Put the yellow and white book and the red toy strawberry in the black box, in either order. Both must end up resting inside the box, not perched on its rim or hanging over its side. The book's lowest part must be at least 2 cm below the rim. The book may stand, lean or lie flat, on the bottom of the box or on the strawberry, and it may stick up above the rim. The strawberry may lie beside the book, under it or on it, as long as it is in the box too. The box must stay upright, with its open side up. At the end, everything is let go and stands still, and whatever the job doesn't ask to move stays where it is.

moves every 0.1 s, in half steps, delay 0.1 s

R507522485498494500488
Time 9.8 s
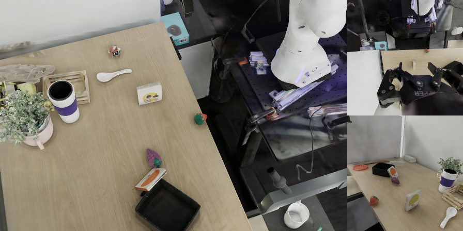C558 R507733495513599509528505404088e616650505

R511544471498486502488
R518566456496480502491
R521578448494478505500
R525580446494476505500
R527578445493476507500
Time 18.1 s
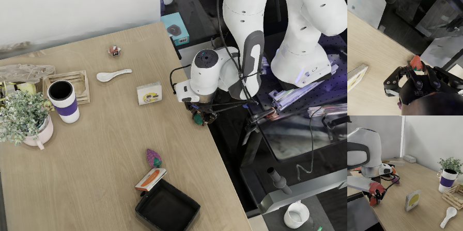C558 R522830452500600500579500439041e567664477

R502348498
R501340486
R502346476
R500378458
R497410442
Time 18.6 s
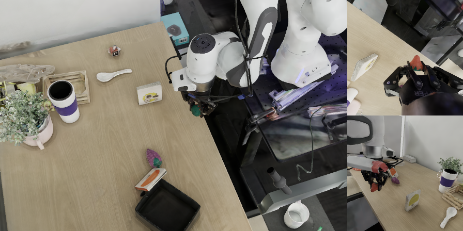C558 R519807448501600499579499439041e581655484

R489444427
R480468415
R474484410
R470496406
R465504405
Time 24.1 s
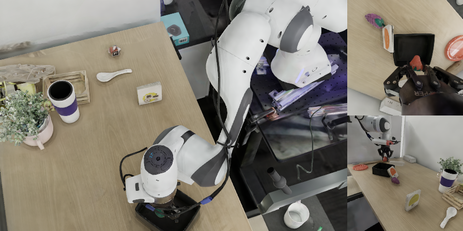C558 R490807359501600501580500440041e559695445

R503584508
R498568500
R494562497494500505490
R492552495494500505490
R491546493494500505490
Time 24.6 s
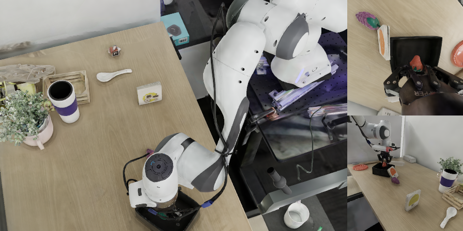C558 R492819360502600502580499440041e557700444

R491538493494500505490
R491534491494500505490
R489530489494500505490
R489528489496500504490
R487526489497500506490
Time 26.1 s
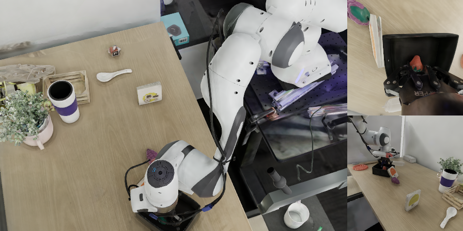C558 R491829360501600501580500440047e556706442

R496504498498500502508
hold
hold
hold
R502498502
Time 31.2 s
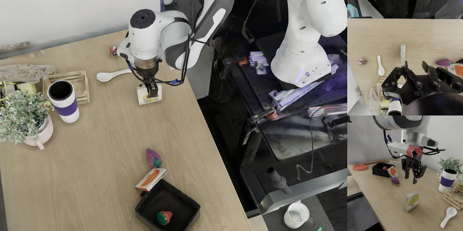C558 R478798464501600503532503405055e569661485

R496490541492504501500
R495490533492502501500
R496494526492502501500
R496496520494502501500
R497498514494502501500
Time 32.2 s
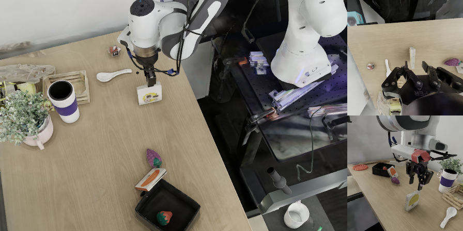C558 R477799475501600503526502403055e568660488

R494500505494498501500
R494498499494498501500
R493498495494498501500
R493498495494498501500
R493498495494498501500
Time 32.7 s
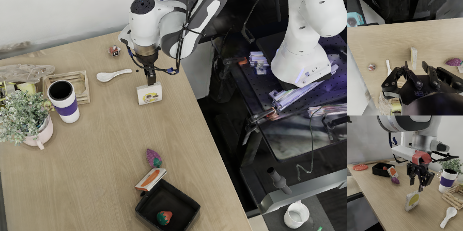C558 R477799476501600502525502403055e568660488

R494498497
R494498497
R496498496
R496498496
R496498496
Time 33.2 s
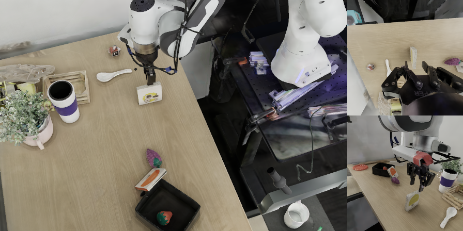C558 R477799476501600500526500403055e568660489

R496498496
R498498496
R498500498
hold
hold
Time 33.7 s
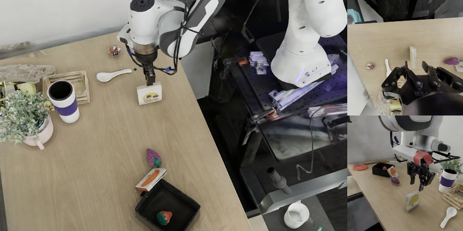C558 R476799475500600500526500404055e567661488

hold
R500524498500496500500
R501546494500492500500
R499546494500492500500
R500554496500494500500
R498554500
R496550500
R496540500
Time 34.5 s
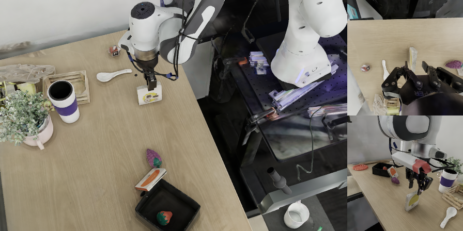C558 R477807475501600500529499404055e564663487

R494534501
R494530501
R494528499
R494526501
R494526501
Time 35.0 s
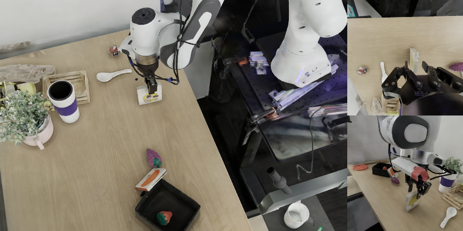C558 R477811475501600500529499404055e561666486

R494526501
R494522501
R494518499
R494512499
R494508499
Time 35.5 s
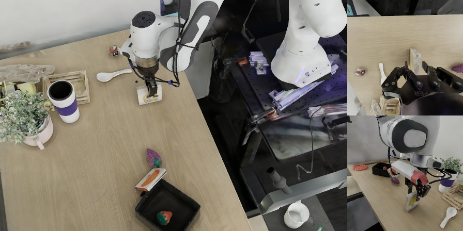C558 R477814475501600500529499404055e559667486

R494506501
R494506501
R496506500
R498506500
hold
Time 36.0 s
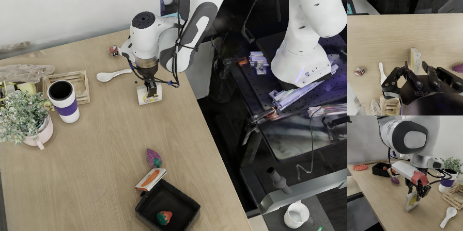C558 R476815475500600500530500405055e558667486

hold
hold
hold
hold
R500498500500498500460
R502498500500498500460
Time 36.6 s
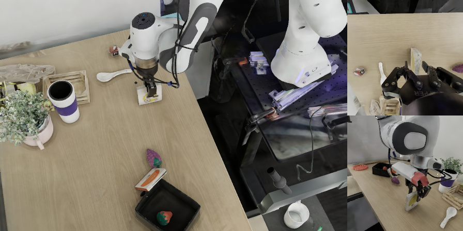C558 R476815475500600500530500405052e558668486

R502498500500498500460
R502498500500500500460
R502498500500500500466
R502498500500500500476
R502498500500500500485
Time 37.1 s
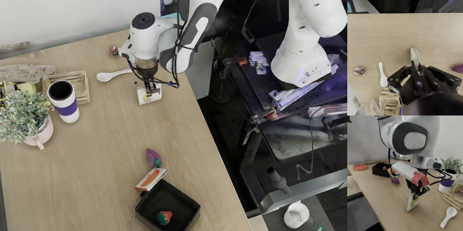C558 R476815475500600500531500405014e558668486

R502498500500500500486
R502464500500502500486
R502430500
R505388490500510500490
R512356481502518498490
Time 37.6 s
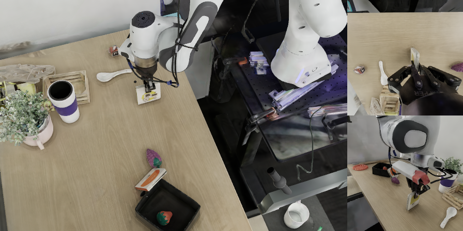C558 R475811474499600499530499405014e561665486

R521358466504522496490
R528372455504522496490
R533404443506522495490
R535432437508522495490
R534458431508522495490
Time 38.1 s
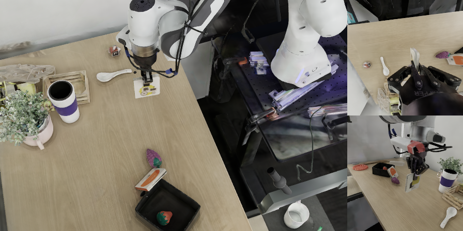C558 R476790463499600497518497402014e572658487

R532472427508522495490
R529482423508520495490
R527486423508520495490
R525488421508520495490
R523490422508522495490
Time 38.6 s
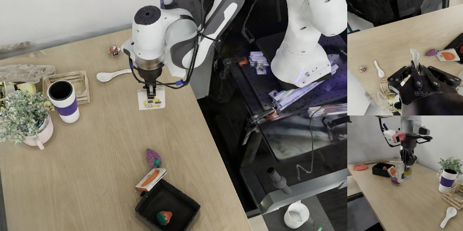C558 R481787446499600496507496400014e575658484

R519494420508522497490
R517498420510522497490
R517502420510520497490
R515504420510520495490
R515504418510520495490
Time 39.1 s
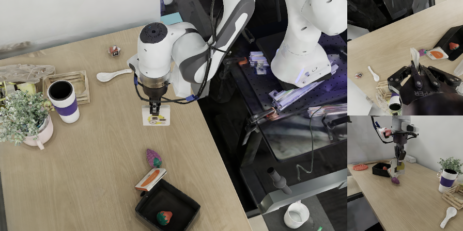C558 R485786429499600496496496400014e575659480

R513502419510522497490
R513502419510522497490
R513502419510522497490
R513502419510522497490
R511504419510522497490
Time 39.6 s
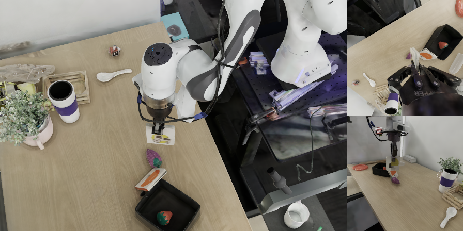C558 R489786412500600495484495401014e574661474

R511504419510520497490
R511504419510520499490
R511504417512522499490
R511504417512522499490
R511504417512522499490
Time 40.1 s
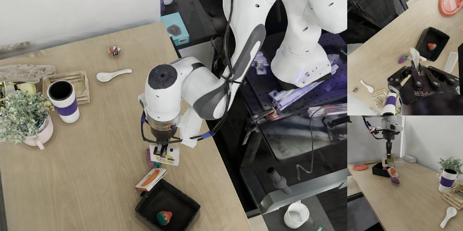C558 R493786395500600495473496404014e573665467

R509504417510520499490
R503506446510516499490
R502506452510514499490
R500506460512514499490
R500506460512514499490
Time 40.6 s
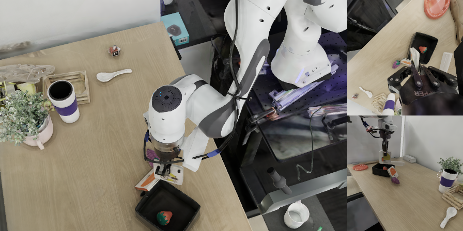C558 R495786381501600495465496406014e571669461

R501504466510512501490
R502510474510512501490
R502514482510510501490
R501516488510510501490
R501516490510508501490
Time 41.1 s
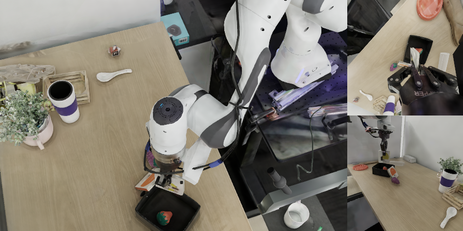C558 R496787375501600495461496408014e570672457

R499514490510508501490
R499514490510508501490
R501514490510508501490
R501510494510508501490
R500508498510506501490
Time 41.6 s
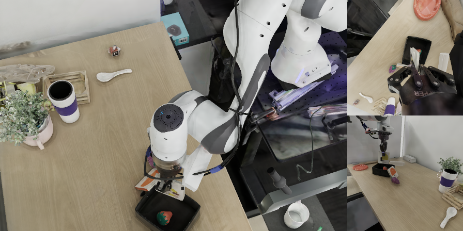C558 R496790372501600496458496409014e569674455

R498504504510504501490
R499502506510504501490
R499502508510504501490
R499502508510504501490
R499502506510504501490
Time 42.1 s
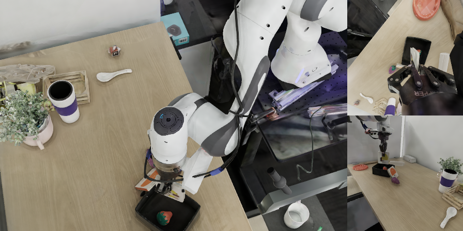C558 R496790372501600497457498410014e569675454

R498502504506502501490
R498502504
R498500502
R498500504
hold
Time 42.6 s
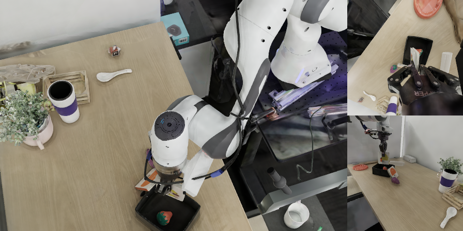C558 R496790372500600500456500410014e569676453

hold
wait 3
R512520499500512500490
R520542498500526500490
R520566498500526500490
R516580499498520500490
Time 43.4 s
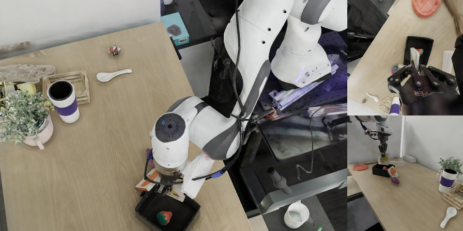C558 R498794372501600502449502414014e569677452

R506564495496512500490
R500558496494508503490
R497550494494506503490
R497546494494504503490
R499536494494504503490
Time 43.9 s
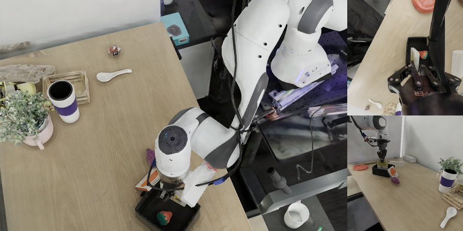C558 R499804373501600503445503416014e568681449

R499532492492502503490
R499528492492502501490
R499526492492502501490
R499526494494502501490
R499526492492502501490
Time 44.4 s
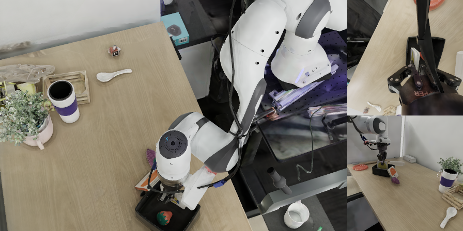C558 R499809373501600503445503416014e567683448

R499526492492502501490
R497522490492502501490
R499516492492502501490
R499510490492502501490
R499506490492502501490
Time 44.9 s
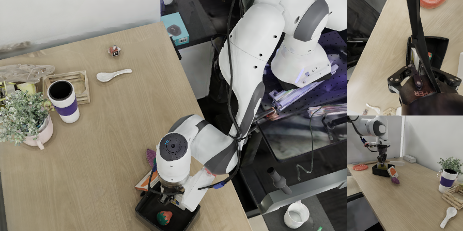C558 R499812373501600503445503416014e566685447

R499506490492502501490
R499506490492502501490
R501506494494502501490
R502504498
R504502502
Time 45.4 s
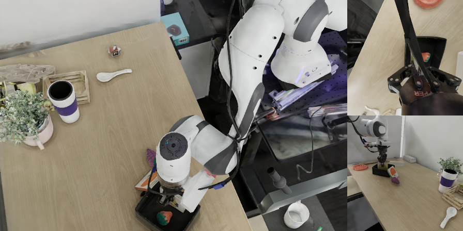C558 R498813372500600501444501417014e566685447

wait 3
R502498502
R502498502
R502498504
R502498504
R502498504
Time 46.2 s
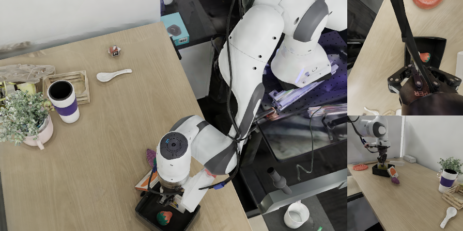C558 R498813372500600500445500417014e566685447

hold
hold
hold
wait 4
R500498500500502500538
R500500500500502500538
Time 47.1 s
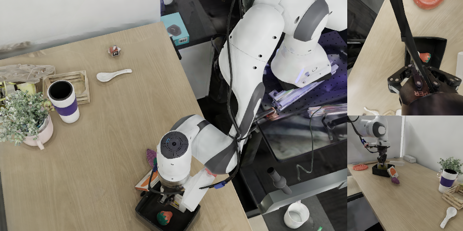C558 R499813372500600500445500417015e566684447

R500498500500502500537
R500498498500500500527
R498498498500500500519
R498498498500500500510
R500470500
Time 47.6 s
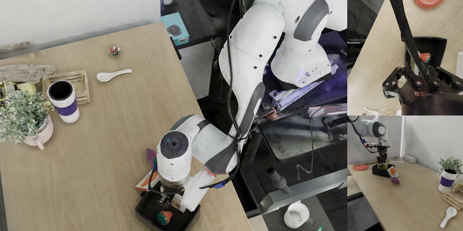C558 R499813372500600500445500417052e567683448

R500442500
R500404500
R502376504
R505362506
R505358508
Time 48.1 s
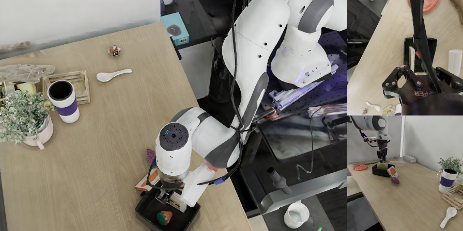C558 R498797371500600499445499417052e569678451

R505402508
R503448508
R501486506
R499510506
R498514504
